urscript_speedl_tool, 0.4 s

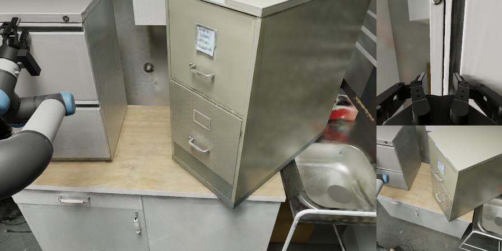R -538 334 946, -1 -41 91, 0 91 41, 50. Camera 976, 0 61 79, 100 0 0

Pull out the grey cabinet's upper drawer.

speedl(in_tool([0.000, -0.003, 0.016, 0.00, 0.00, 0.00]), a=5)
rq_move(106)
